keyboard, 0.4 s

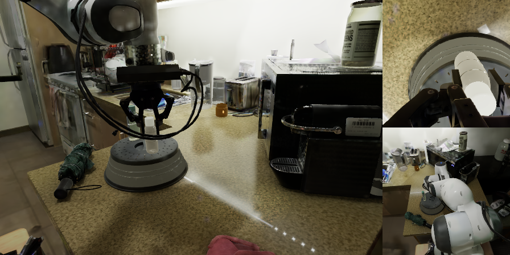R -113 236 629, 2 100 0, -98 2 -19, 32. Camera 409, -1 34 94, 100 2 0

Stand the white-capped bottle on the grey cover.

> d3 f15 w23 x32
